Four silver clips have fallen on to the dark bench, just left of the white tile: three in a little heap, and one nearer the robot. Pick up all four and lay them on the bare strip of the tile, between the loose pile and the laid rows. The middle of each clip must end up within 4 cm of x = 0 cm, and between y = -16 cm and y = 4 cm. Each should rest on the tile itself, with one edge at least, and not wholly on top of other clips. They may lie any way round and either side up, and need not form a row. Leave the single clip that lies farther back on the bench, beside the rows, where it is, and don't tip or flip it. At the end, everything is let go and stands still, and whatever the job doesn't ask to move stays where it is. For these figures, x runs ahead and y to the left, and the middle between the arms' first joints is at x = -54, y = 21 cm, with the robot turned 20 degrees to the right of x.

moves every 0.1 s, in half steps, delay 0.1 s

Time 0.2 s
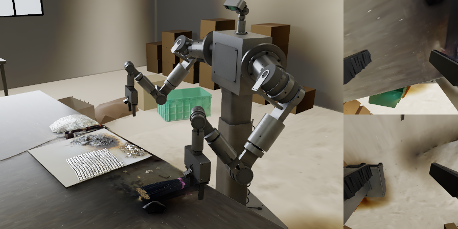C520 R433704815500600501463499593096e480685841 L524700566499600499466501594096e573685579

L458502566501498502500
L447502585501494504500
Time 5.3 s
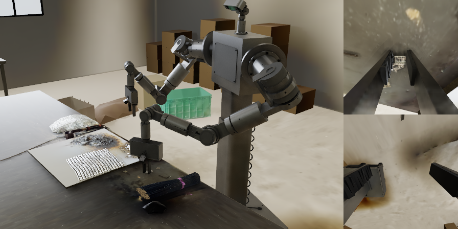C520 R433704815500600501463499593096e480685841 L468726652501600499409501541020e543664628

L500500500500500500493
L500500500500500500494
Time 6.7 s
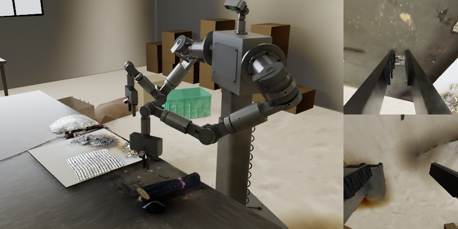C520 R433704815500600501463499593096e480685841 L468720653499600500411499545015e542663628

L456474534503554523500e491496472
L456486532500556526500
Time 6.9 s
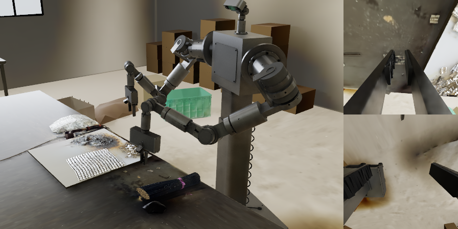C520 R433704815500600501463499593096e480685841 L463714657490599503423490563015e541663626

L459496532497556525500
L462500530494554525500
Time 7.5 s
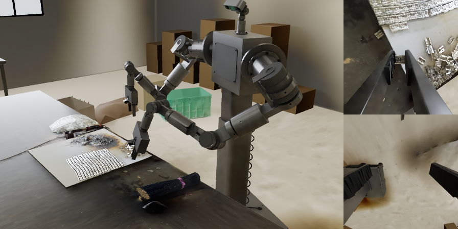C520 R433704815500600501463499593096e480685841 L448712667464592512483481597015e542665620

L457502533483550531500e497500477
L451504535482548532500
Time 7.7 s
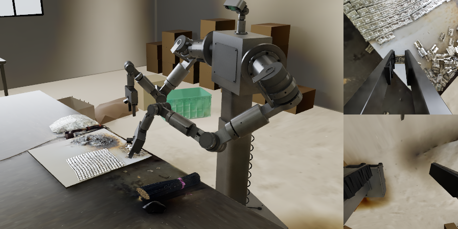C520 R433704815500600501463499593096e480685841 L444712670458590515500483599015e542665618

L448506538482544529500
L453512531488526517500
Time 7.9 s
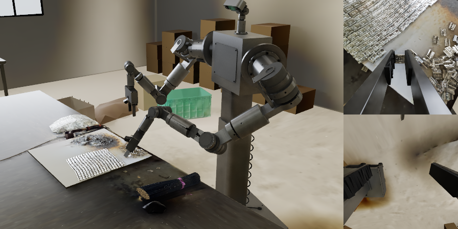C520 R433704815500600501463499593096e480685841 L437713676448583519525494597015e541665617

L460518526494508505500
L474516518
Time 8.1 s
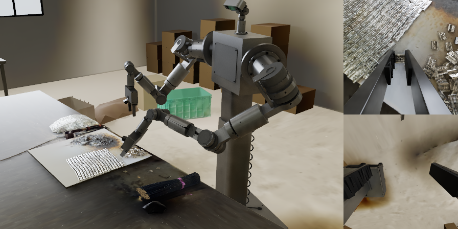C520 R433704815500600501463499593096e480685841 L432714679446582520532499595015e540663619

L487514510
L494508502500500500514
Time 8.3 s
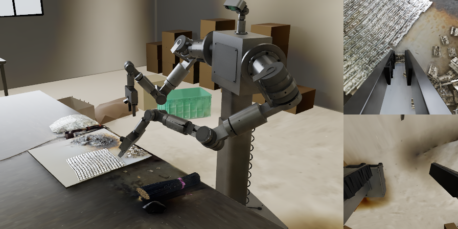C520 R433704815500600501463499593096e480685841 L429716681445582519532499595015e538660622

L498500501500500500506
hold
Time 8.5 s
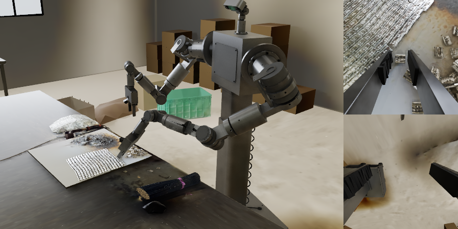C520 R433704815500600501463499593096e480685841 L429717681445582519532499595024e538660622

hold
hold
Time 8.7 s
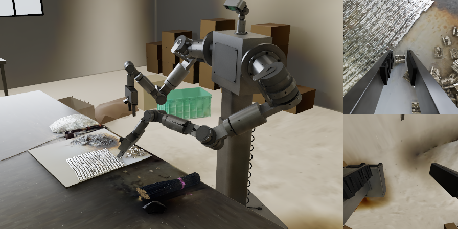C520 R433704815500600501463499593096e480685841 L429717681445582519532499595021e538660622

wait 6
L508492497
L515482493
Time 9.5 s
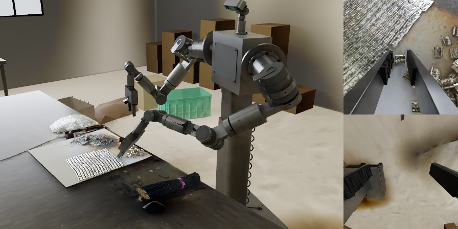C520 R433704815500600501463499593096e480685841 L429717681445582519532499595021e538660622

L537482479501498494500
L554482465499496488500
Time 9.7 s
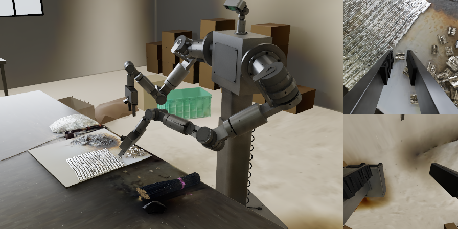C520 R433704815500600501463499593096e480685841 L432714679446582519532499595021e539662620

L571490452495488471500
L587498442496480455500
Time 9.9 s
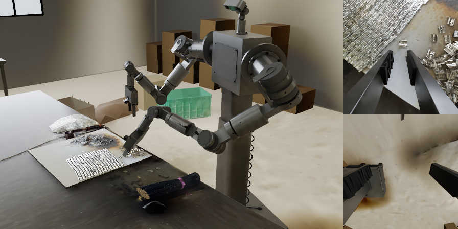C520 R433704815500600501463499593096e480685841 L440713675452586516529498596021e540663617

L584496442493478452500
L583498443489476450500
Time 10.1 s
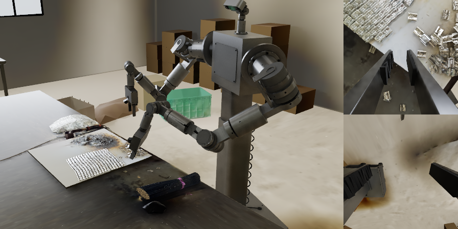C520 R433704815500600501463499593096e480685841 L450713668468594511521496598021e538661616

L571500452489480460500
L562506456491484469500
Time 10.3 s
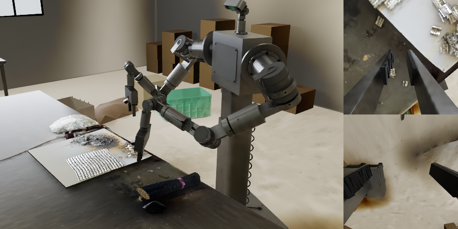C520 R433704815500600501463499593096e480685841 L459713661486599504512498599021e536658617

L545522470492490481500
L526534482495496491500
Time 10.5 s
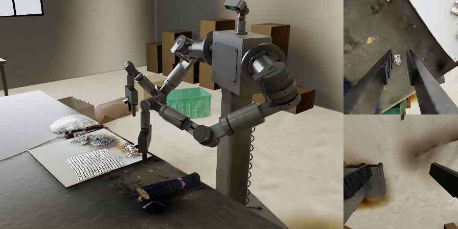C520 R433704815500600501463499593096e480685841 L466715657496600500506500600021e535658618

L515530491
L503522498
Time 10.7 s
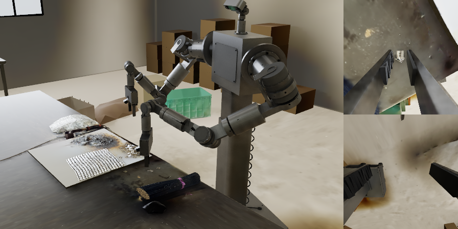C520 R433704815500600501463499593096e480685841 L468718656499600499505501600021e536659617

L500512500
hold
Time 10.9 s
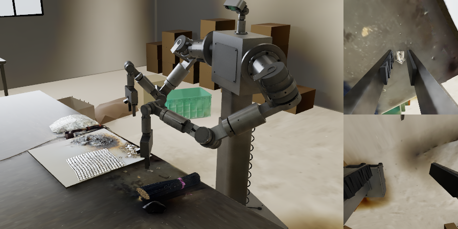C520 R433704815500600501463499593096e480685841 L468720655499600499505501600021e536659617

hold
hold
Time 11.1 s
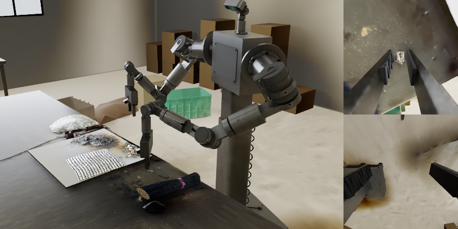C520 R433704815500600501463499593096e480685841 L468720655499600499505501600021e537659618

L500510500500498500500
L500518500500494500500
L500520500
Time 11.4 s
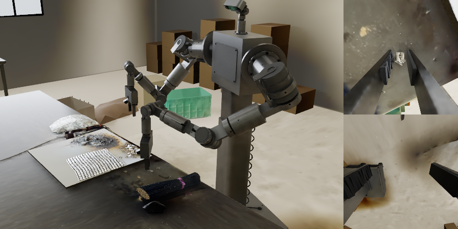C520 R433704815500600501463499593096e480685841 L468721655499600499504501600021e537660618

L500520500
L502514499
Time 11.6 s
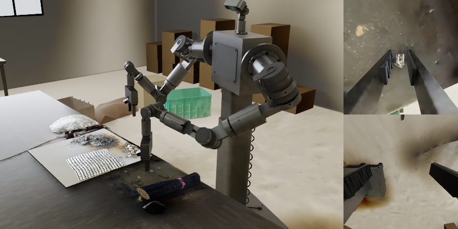C520 R433704815500600501463499593096e480685841 L468724655499600499502501600021e537660618

L503510500
L500506500
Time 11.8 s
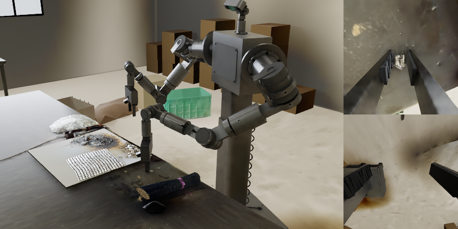C520 R433704815500600501463499593096e480685841 L468725655499600499502501600021e538661618

L500502500
L500502500500500500495
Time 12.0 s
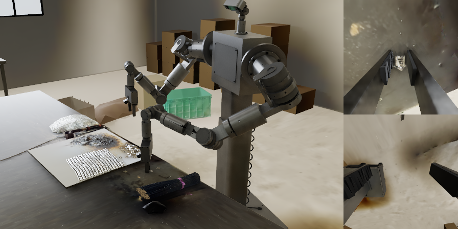C520 R433704815500600501463499593096e480685841 L468726655499600499502501600021e538661618

L500500500500500500495
L500500500500500500493
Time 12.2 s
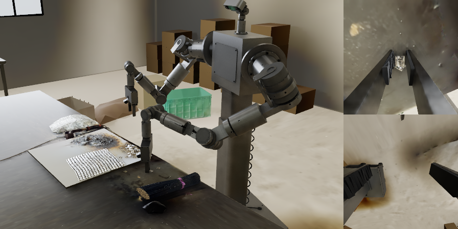C520 R433704815500600501463499593096e480685841 L468726655499600499502501600017e538661618

L500500500500500500493
L500500500500500500495
